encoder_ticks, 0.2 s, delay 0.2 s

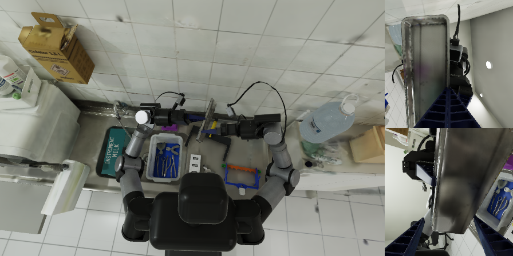R joints -56 -56 0 -106 -118 78 -46, 362 -50 499, 13 93 -35, 29 -37 -88, 77. L joints -58 35 -12 -81 136 65 73, 417 -38 529, -5 -97 22, -14 23 96, 3. Camera 53 12 1326, 37 0 -93, 2 -100 1
1406,1405,2053,844,703,2940,1519,77,1393,2447,1913,1122,3594,2789,2877,3

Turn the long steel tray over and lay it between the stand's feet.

1415,1378,2015,871,670,2975,1505,70,1393,2447,1913,1122,3594,2789,2877,0
